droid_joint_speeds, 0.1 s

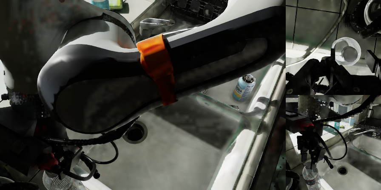R joints 13 19 25 -86 7 113 117, 549 434 204, -5 31 -95, 100 10 -2, 55. Camera 305 477 668, 33 -50 -80, -84 -55 0

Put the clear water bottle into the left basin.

[0.02, 0.01, -0.01, 0.01, -0.01, -0.02, 0.03, 0.83]
